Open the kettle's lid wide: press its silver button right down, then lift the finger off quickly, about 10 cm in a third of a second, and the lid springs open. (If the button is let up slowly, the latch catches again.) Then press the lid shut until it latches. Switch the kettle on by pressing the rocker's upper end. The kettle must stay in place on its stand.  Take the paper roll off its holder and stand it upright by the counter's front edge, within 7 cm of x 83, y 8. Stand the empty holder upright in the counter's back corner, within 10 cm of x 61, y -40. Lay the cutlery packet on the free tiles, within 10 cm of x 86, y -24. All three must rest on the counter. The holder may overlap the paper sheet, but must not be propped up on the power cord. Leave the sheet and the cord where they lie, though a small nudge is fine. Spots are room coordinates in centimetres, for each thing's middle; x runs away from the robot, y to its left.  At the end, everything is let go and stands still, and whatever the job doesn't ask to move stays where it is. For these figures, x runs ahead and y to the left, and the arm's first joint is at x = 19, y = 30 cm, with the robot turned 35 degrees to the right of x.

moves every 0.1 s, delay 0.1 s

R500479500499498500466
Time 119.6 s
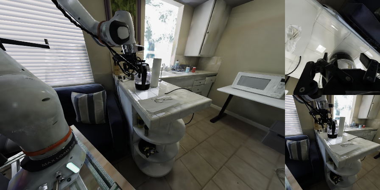C524 R485533401512596524412500547088e414441288

R500458500499496500466
R501438502498493500460
R501426504497491500460
R504424510496485501460
R506428515494480501460
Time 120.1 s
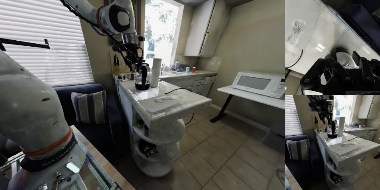C524 R485515403512596524409501541045e414441288

R511438528493477502460
R516449540492476503466
R520465549492478503476
R522478554493480503486
R520488548494484503500
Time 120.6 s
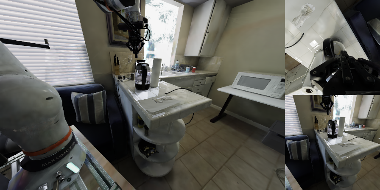C524 R489496413506598519401503516000e420441298

R519493548494486503500
R519493546495486503500
R518491545495487503500
R514492536497490503500
R513493532497491502500
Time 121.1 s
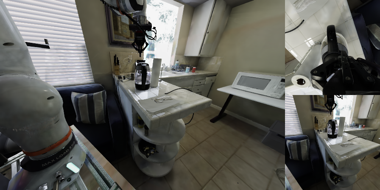C524 R496495427502599514400502501000e430443315

R511493528498492502500
R509493525498492502500
R507493522498493502500
R506494519498494502500
R505495517498494502500
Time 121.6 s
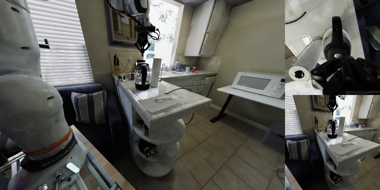C524 R499494435501599512400502494000e436447325

R505495516499495501500
R504495515499495501500
R504495514499495501500
R503496512499496502500
R502496509499497502500
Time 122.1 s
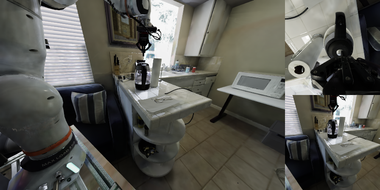C524 R501494439500599511400501490000e438450331

R501497507499497502500
R500497504
R499496503
R499496502
R499497502
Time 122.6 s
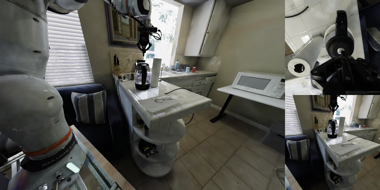C524 R501494440500599510401501489000e440451333

R500498502
hold
hold
hold
hold
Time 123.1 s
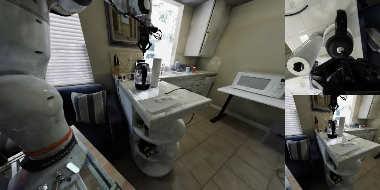C524 R501493441498599510401500487000e440452334

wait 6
R499512500
R499522502
R499528503
R500530504501501499500
R501528503
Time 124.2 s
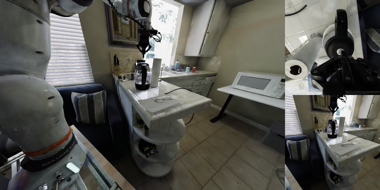C524 R501499441497600509401499487000e440452335

R501524502
R500518501
R499514500
R499511499
R499511498
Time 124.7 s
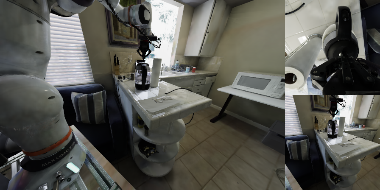C524 R501506443497600509401498488000e440452335

R499511498
R498511498
R498509498
R498508498
R498507498
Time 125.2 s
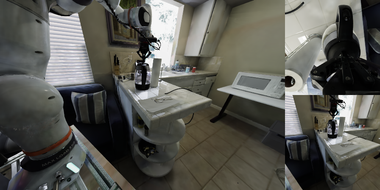C524 R501508443498600509401499488000e440452334

R498506498
R498506498
R498506497
R498506497
R498506497
